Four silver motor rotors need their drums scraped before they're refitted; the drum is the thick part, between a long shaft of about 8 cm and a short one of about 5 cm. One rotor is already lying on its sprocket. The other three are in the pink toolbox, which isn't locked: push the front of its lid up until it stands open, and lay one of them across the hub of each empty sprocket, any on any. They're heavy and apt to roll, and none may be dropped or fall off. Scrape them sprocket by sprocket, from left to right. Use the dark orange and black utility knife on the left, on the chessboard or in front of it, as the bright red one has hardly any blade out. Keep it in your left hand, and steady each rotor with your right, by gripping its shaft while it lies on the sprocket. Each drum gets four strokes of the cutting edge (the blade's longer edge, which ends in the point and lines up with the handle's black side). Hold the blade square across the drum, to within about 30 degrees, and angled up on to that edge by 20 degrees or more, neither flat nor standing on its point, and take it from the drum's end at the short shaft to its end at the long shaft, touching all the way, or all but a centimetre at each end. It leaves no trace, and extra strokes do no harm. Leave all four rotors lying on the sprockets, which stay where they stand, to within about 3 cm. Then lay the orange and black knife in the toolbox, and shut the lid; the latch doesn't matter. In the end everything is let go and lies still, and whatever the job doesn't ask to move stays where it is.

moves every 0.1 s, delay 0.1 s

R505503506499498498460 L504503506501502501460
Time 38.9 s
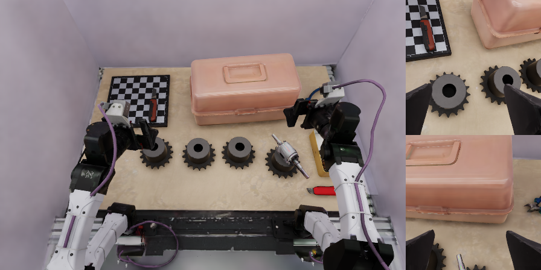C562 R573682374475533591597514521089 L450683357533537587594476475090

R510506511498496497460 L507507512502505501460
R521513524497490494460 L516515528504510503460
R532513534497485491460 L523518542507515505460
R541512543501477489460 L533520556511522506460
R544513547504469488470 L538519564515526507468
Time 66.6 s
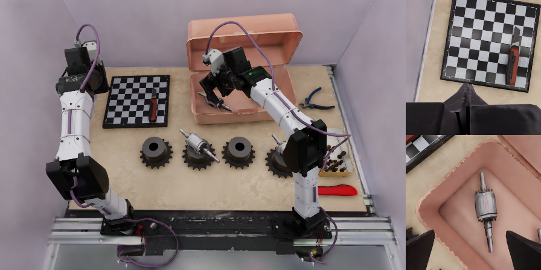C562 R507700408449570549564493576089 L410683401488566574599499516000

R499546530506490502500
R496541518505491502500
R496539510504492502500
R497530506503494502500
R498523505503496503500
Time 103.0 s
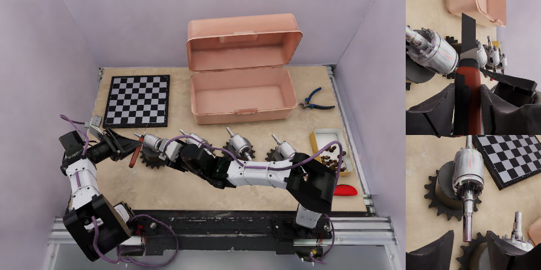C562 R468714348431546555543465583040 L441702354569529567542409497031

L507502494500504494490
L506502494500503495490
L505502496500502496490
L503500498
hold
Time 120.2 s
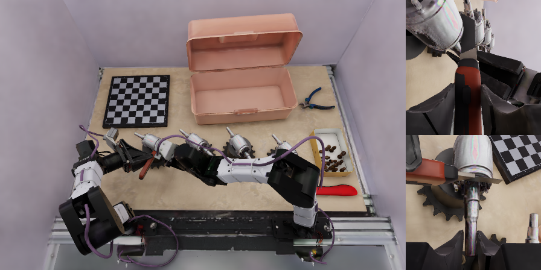C562 R466724352435552555543465583016 L450710345581524554524403507031

L499482505514501512490
L501474504520502514490
L493472508520498514490
L484475513516494512490
L473483520508490507490
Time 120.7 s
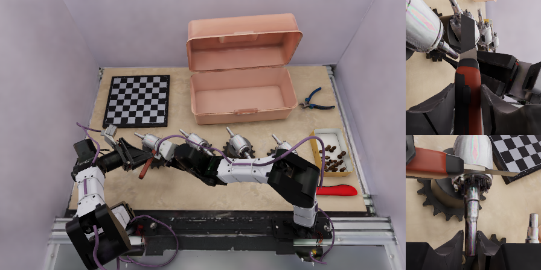C562 R466724352435552555543464583016 L451705344579523557533406492031

L466490524502488504490
L468494523499489502490
L473497521498492502490
L482496514500495503490
L487495511502497504490
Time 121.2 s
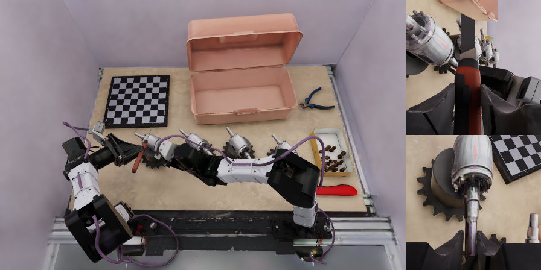C562 R466724352435552555543464583016 L443704350573523565533406497031

L490494508503497505490
L491494507503498505490
L491494507503498505490
L492494507503498505490
L493496506502498504490
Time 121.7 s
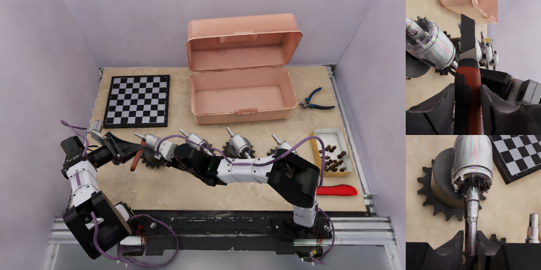C562 R466724352435552555543464583016 L442704351572524565533406498031

L496499503501499503490
L498500502
L499500501
hold
hold
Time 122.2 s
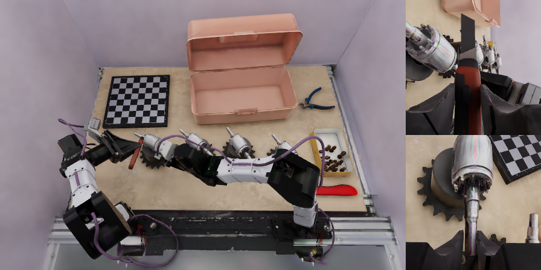C562 R466724352435552555543464583016 L440703352570525567537407497031

hold
L500504499499500499490
L500508498497499497490
L499512497495499496490
L499515497493498495490
L501515496493499495490
L503514495493499495490
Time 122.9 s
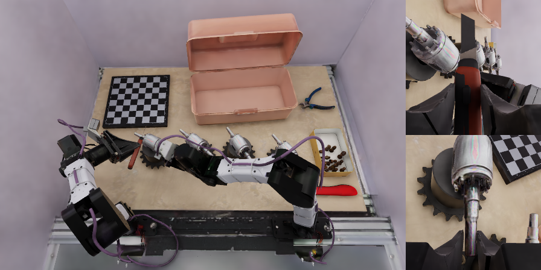C562 R466724352435552555543464583016 L439704353569526567536407499031

L503512494494499495490
L504511494495500496490
L504510495496500496490
L504509494496500496490
L504508494496500497490
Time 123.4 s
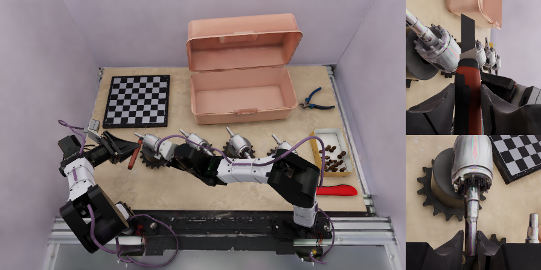C562 R466724352435552555543464583016 L438705353569526567534406501031

L504508494496500497490
L504507495497500497490
L503505496497500497490
L502502498
hold
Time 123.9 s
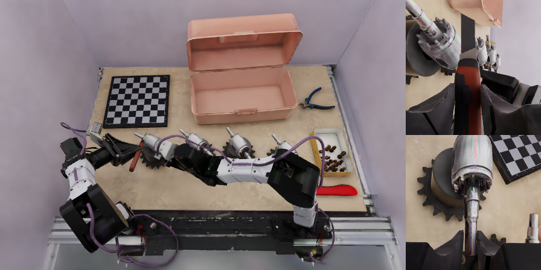C562 R466724352435552555543464583016 L439707352570527566532405504031

hold
hold
hold
hold
hold
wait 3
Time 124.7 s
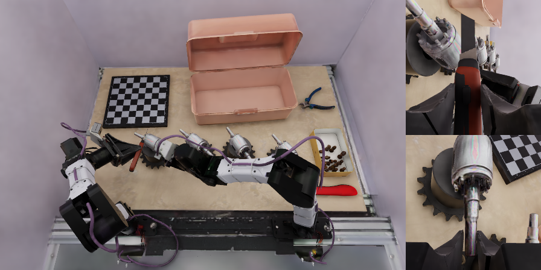C562 R466724352435552555543464583016 L439707352570527566532405505031

L500503500498500498490
L500507501495501496490
L500510501494501495490
L500511501494501495490
L505507500496503498490
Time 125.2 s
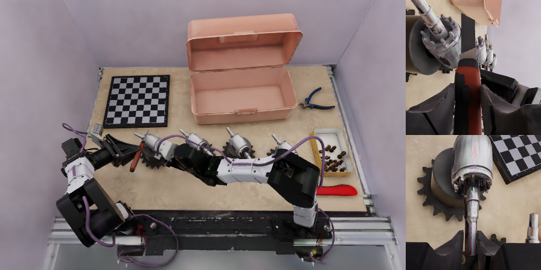C562 R466724352435552555543465583016 L439709352572526565527404509031

L510507499497505501490
L517507497497508502490
L522507496497510502490
L523507495497511502490
L522507494497511502490
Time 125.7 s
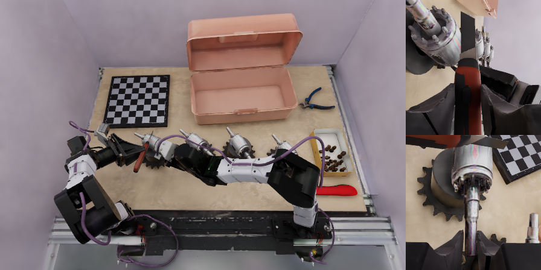C562 R466724352435552555543465583016 L444709351577525558525403508031

L521507494498510502490
L521507493498510502490
L520504493500510503490
L517502493501508504490
L508491494509504507490
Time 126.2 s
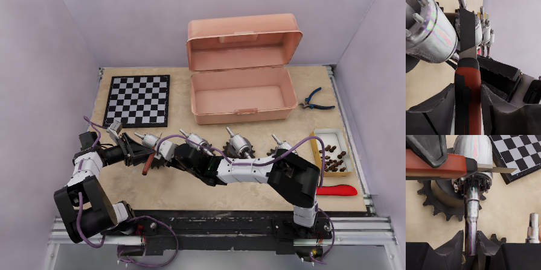C562 R466724352435552555543465583016 L452709348585525547525403505031

L502479495517500510490
L489478500518493511490
L478483505515488510490
L468497510505484505490
L466507512498484502490
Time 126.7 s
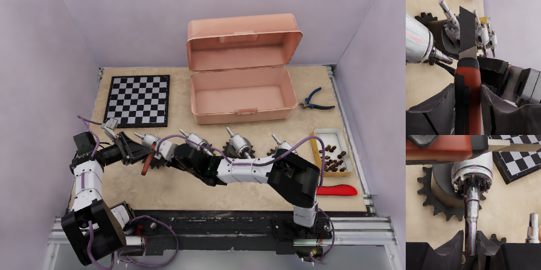C562 R466724352435552555543465583016 L450703347580523555534406490031

L471512511495487500490
L477513509494490499490
L485513506495494499490
L489512505495496500490
L494509503497498501490
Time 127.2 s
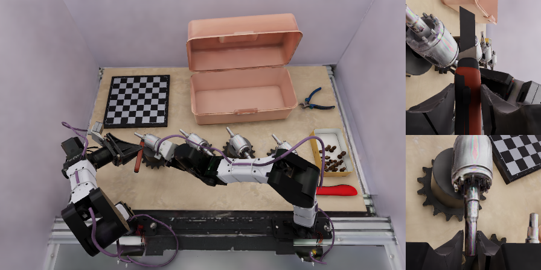C562 R466724352435552555543465583016 L441705351572524565531405502031

L496507502
L497505502500499503490
L497504502500499503490
L497504502500499503490
L497504502500499503490
L497504502
L498503502
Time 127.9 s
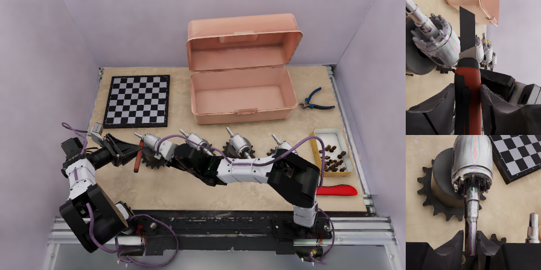C562 R466724352435552555543465583016 L440707351571526565529405505031

L498502501
hold
hold
hold
hold
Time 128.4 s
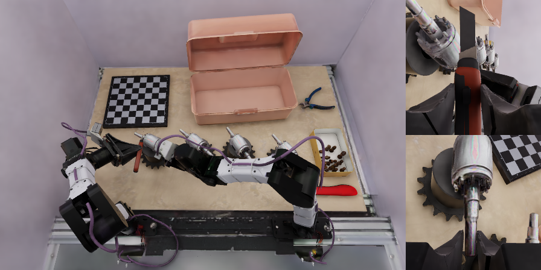C562 R466724352435552555543465583016 L440707352570527566531405506031

L506499498501503501490
L511498497501505501490
L522499489503509501490
L531500482504511502490
L535500476505513502490
